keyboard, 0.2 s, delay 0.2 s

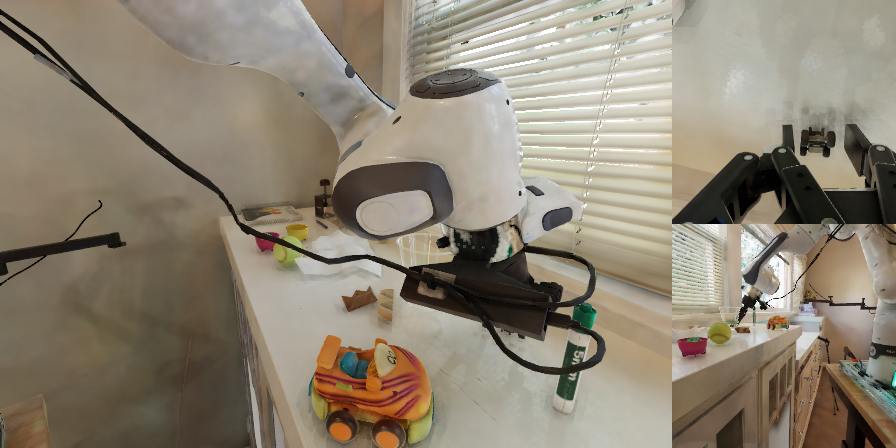R 231 259 399, 40 86 31, -74 10 67, 43. Camera 281, 0 28 96, 100 1 0

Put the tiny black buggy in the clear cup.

> x43
